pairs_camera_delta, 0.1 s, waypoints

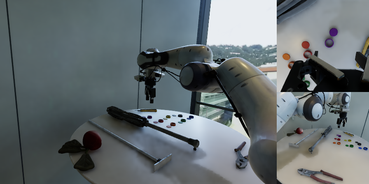R 75 67 1036, -4 99 16, -25 -16 95, 87. Camera 347, 4 -99 -16

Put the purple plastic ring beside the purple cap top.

done
